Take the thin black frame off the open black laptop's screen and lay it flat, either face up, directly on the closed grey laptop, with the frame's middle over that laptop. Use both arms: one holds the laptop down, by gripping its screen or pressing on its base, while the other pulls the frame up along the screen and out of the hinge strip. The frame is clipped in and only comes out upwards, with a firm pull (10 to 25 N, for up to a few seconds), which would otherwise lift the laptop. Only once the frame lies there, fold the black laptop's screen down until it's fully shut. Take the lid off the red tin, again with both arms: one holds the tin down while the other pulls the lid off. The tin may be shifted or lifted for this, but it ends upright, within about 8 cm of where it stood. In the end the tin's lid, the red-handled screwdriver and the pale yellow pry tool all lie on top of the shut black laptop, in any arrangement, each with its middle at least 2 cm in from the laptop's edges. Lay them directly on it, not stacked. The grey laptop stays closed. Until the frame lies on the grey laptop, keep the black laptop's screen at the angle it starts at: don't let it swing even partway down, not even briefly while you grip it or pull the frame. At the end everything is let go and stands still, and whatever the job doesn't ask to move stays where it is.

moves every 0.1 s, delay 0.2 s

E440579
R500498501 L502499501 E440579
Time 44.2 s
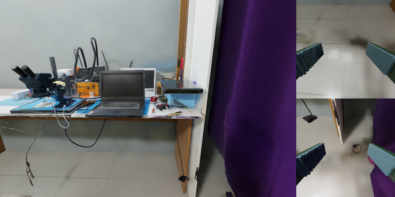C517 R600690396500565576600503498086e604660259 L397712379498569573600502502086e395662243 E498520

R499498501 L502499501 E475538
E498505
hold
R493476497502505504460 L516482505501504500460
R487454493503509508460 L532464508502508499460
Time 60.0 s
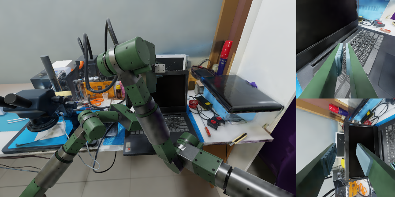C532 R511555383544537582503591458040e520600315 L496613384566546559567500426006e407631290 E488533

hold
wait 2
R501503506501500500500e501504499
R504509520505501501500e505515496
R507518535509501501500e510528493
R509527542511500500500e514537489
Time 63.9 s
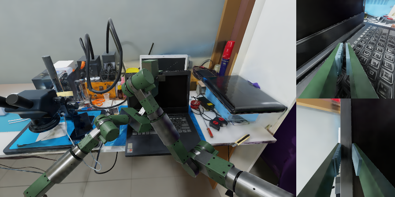C532 R517573416543519588502598478020e537615320 L507624391568544559566500425006e408629292 E488533

R500500500500500500481 L498504500
R500498501 L499505500
R500496501 L499505499
R500496500 L498504499
R500495500 L499504500
R500494501 L499504500
R500494501 L498505499
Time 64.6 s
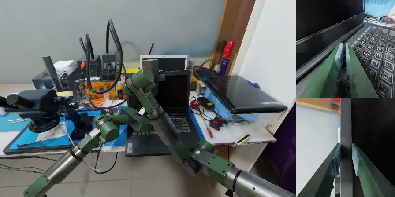C532 R517573416544520588502597477020e537614321 L507624391568544559566500425006e408629292 E488533

R500493501 L499505499
R501492501 L499504500
R501493500 L499504500
R500493500 L498505499
R500492501 L498505499
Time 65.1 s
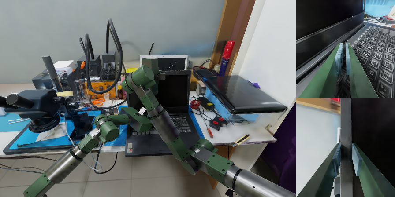C532 R517572416544522587502597475020e537613321 L507623391568544559566500425006e408629292 E488533

R500492501 L499505499
R501492501 L499505499
R501492501 L499506499
R501492500 L499506499
R500493500 L498506499
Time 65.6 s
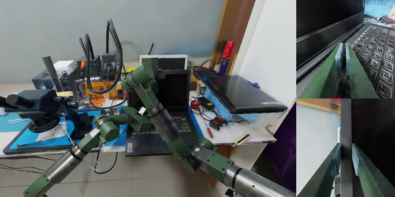C532 R517571417544522587502597475020e536612322 L507623392568543559566501425006e408629292 E488533

R500494500 L499506499
R501494500 L499506499
R500496500 L499504499
L499504499
L499505499
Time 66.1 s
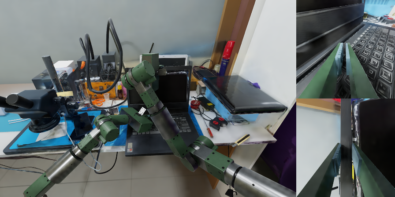C532 R517566417544518588501598479020e536610323 L506624391568544559566500425006e408629293 E488533

L499505499
L499504500
R500491502 L497497498
R501482503 L495490496499500502500
R500478503 L494487496
R500477503 L495485497
R500486502 L497490498
R500496501 L499497500
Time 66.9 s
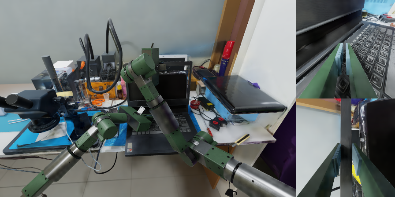C532 R517558418544518588502598479020e535606324 L504620389566547558566501425006e407627294 E488533

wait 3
R500499500e500500500
R502497499499499499490e501500501
R504495498498498497490e502501501
R506492498498497496490e503501502
R508490497498497494490e504501502
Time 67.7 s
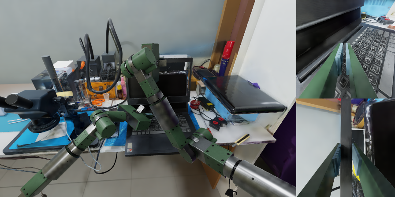C532 R517556418542519589504597478020e535604326 L504619389566547558566501425006e406627294 E488533

R511487496498496493490e505502503
R512485495498495492490e506501504
R514483494497495490490e506501504
R516481493497495489490e506501504
R517480491498494488490e507502504
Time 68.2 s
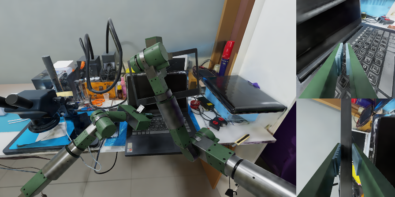C532 R523548415538517591521594474020e537604327 L504619389566547558566501425006e406627294 E488533

R519479490499494487490e509503505
R521478488499494486490e509502505
R522478487499495486490e509501505
R522478486500495485490e508501505
R523478484501495484490e509502505
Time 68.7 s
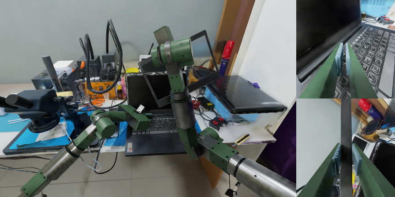C532 R534536409531510595550583475020e542605330 L504619389566547558566501425006e406627294 E488533

R524479482501496484490e509502505
R524480482501497484490e509501505
R523480481502497484490e509501505
R522481480503498484490e509502504
R522483480503499484490e508502504
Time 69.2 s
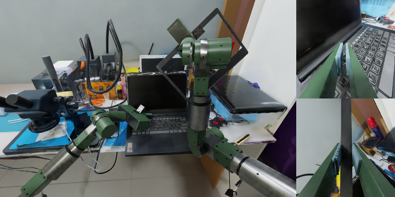C532 R544525400526501597573566480020e546605332 L504619389566547558566501425006e406627294 E488533

R521485481503499485490e507501503
R519486481503500486490e507501503
R518488482502501487490e506500503
R515490484502501489490e505500503
R513492486502501491490e505501502
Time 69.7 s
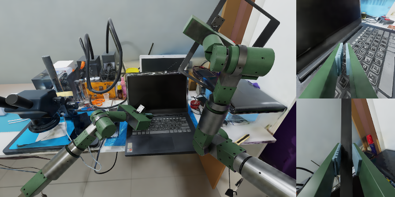C532 R555517389523489597589542483020e550606333 L504619389566547558566501425006e406627294 E488533

R510494489502501493490e505501502
R507495492502500495490e503501501
R505497495501500497490e502501501
R502499498e501500500
hold
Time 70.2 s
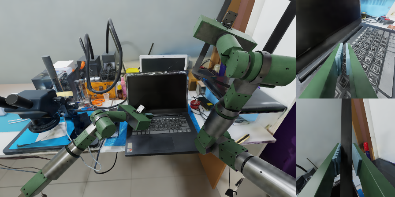C532 R559514384523484596593534484020e552606334 L504619389566547558566501425006e406627294 E488533

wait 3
R502510511495500498490e505501502
R508537538481499493490e516501507
R519572563465497488490e529500512
R531601569454493486490e540501515
R539616556449488488490e547500515
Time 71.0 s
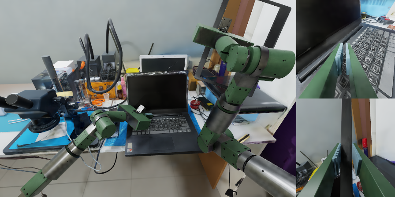C532 R563531399520509598596518478020e559606337 L504619389566547558566501425006e406627294 E488533

R542614532449483493490e549498513
R538597509455480499490e546497511
R529569495467482503490e538498507
R518539492481488503490e524499503
R507514496493496501490e510500501
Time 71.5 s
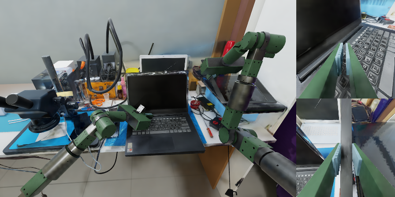C532 R582583413498578562600499505020e578605343 L504619389566547558566501425006e406627294 E488533

R501502499
hold
hold
hold
R500507500498500500490
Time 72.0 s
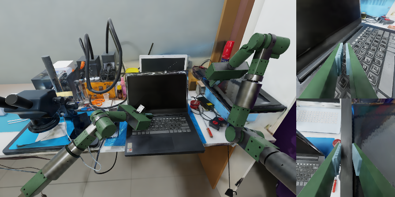C532 R584587412495582557600500509020e584605343 L504619389566547558566501425006e406627294 E488533

R500513501496499500490
R500510501497499500490
R499507500
R500507500
R500505500499501500517
R500502500499501500517
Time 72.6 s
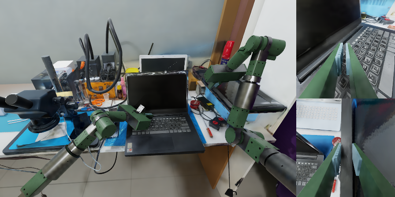C532 R583591412494584554599500510020e583606343 L504619389566547558566501425006e406627294 E488533

R500500500500500500512
hold
hold
hold
R500496499503500500505
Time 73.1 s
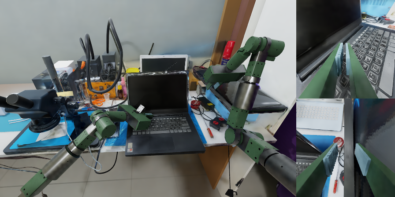C532 R582591412494584554599501510036e583607342 L504619389566547558566501425006e406627294 E488533

R501490497506500500505
R501485495510500501500
R501483493513500502500e492511493
R501482492514500501500e492512493
R500481492514500501500
R500489495508500501500
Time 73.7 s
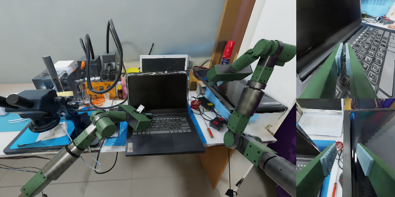C532 R584582409493571571600500509040e582610340 L504619389566547558566501425006e406627294 E488533

R500498498
hold
hold
L495480492499499500500
L490459485499498500500
L489450484501497500500
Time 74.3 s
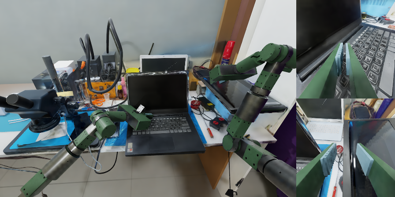C532 R584580408493567574600500510040e581612339 L503617388566548558566500425006e406625295 E488533

L490451484501497500500
L490451483501497500500
L489451483
L489451483500498500500
L489450483500497500500
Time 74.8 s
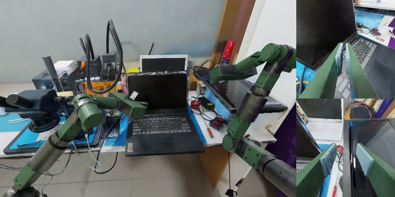C532 R584580408493567574600500510040e581612339 L497592380563548562570500429006e405617301 E488533

L490450483501497500500
L490450483501497500500
L490450483
L490450482501498500500e501463515
L494471490
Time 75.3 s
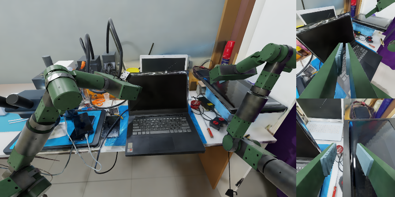C532 R584580408493567574600500510040e581612339 L491566371559548565574500432006e406603308 E488533

L499491497
hold
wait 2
R494497497501500500500e501500500
R478488487504498501500e504500501
R459482474507496502500e507501501
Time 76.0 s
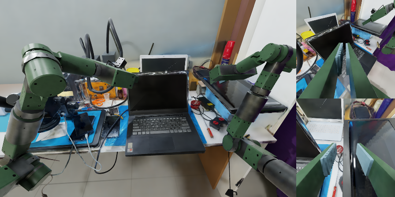C532 R581579407492566574599501510040e582613339 L489558368559547566574500433006e406596311 E488533

R448485463508495501500e509501501
R448493458506494500500e510501501
R457501462504494499500e510500501
R473504475502496498500e507501501
R490503490e503501500
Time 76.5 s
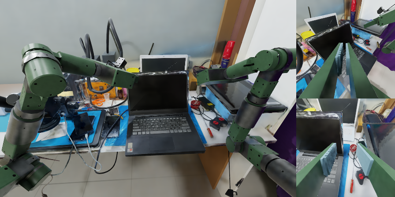C532 R557575389484558580598501519040e585613339 L489558368559547566574500433006e406596311 E488533

R499500498
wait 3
B501495498
B502490495
B502485493
B502482491
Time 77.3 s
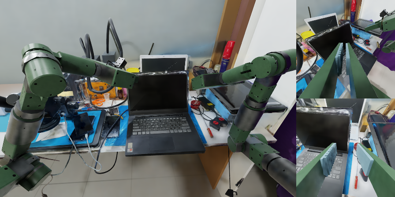C532 R557576387484559579598500520040e588613340 L491558368559547566574500433006e408596312 E488533

B502481490
B502480490
B502480490
B502480490
B502480490
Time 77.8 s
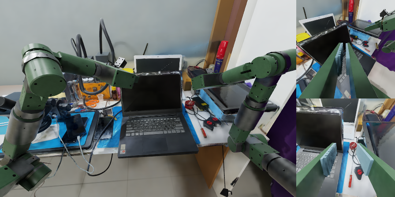C532 R557571390484559580598500520040e587608342 L490553371559547566574500433006e407591315 E488533

B502480490
B502481490
B502481490
B502481490
B502480491
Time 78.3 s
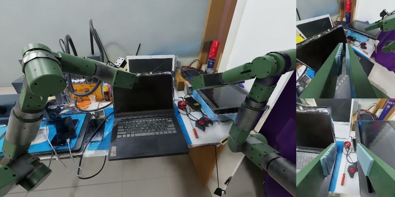C533 R562575386484559580598500519040e592612338 L495557367559547565574500433006e412595311 E488533

B501480490
B501480490
B502480490
B502480490
B502480490
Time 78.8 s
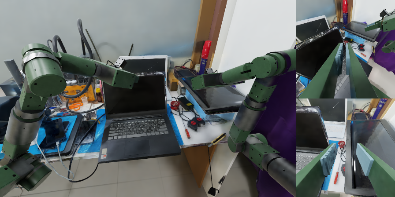C533 R558574388484559579598500520040e588612340 L492557369559547566574500433006e408595312 E488533

B502480490
B502481490
B502481490
B502481490
B502481490
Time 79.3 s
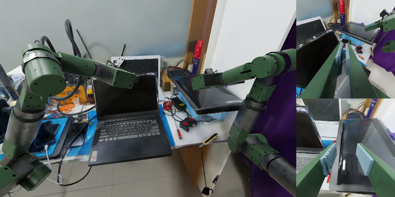C532 R556574388483559579598500521040e587611340 L490556368558547566575500434006e408594311 E488533

B502480490
B502480490
B502480491
B502480491
B502480490
